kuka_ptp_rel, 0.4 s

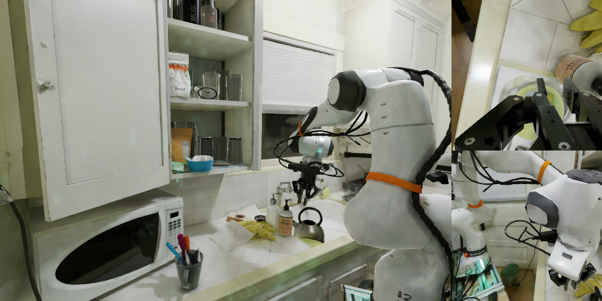R joints -69 11 0 -118 15 124 35, 243 -510 195, 17 13 -98, 91 -40 10, 26. Camera 179 560 541, 39 -91 -10, -92 -39 0

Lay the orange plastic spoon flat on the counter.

PTP_REL {A1 1.15, A2 -5.82, A3 1.64, A4 -6.63, A5 7.45, A6 3.27, A7 -11.34}
GRIP(26.7)
